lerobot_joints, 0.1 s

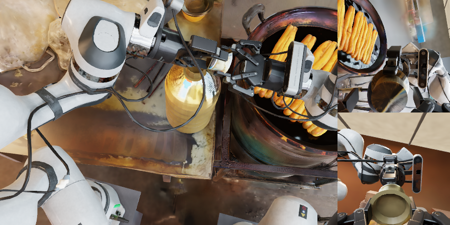R joints 82 -62 -82 -148 54 120 -137, 384 -22 482, -12 95 27, 97 6 22, 60. L joints -39 -41 23 -153 -61 132 23, 381 -18 478, 15 -90 -41, -17 -43 89, 89. Camera -4 3 1106, 34 9 -94, 25 -97 0
{"right_j1.pos": 81.5, "right_j2.pos": -61.8, "right_j3.pos": -81.8, "right_j4.pos": -148.1, "right_j5.pos": 53.9, "right_j6.pos": 120.1, "right_j7.pos": -137.2, "right_grip.pos": 67, "left_j1.pos": -38.6, "left_j2.pos": -40.8, "left_j3.pos": 22.6, "left_j4.pos": -152.6, "left_j5.pos": -61.1, "left_j6.pos": 131.6, "left_j7.pos": 23.4, "left_grip.pos": 100}

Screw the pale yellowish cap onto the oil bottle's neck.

{"right_j1.pos": 81.4, "right_j2.pos": -61.4, "right_j3.pos": -81.7, "right_j4.pos": -148.0, "right_j5.pos": 53.6, "right_j6.pos": 120.1, "right_j7.pos": -137.2, "right_grip.pos": 22, "left_j1.pos": -38.5, "left_j2.pos": -40.6, "left_j3.pos": 23.0, "left_j4.pos": -152.1, "left_j5.pos": -61.1, "left_j6.pos": 131.1, "left_j7.pos": 23.5, "left_grip.pos": 100}
